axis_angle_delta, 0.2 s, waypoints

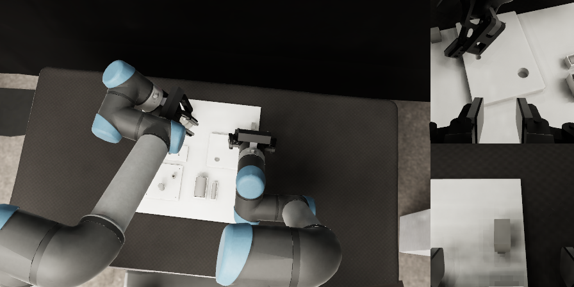R 658 -84 29, 70 1 -71, 1 -100 0, 85. L 618 103 143, -16 -62 -76, -97 25 -1, 26. Camera 246 -26 1381, 26 4 -97, 13 -99 0

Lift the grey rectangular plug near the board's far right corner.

right position: 0.0 0.0 0.0
left position: 0.0 0.0 0.0; rotation: -0.49 0.54 -0.69 0.1; gripper: 2.6
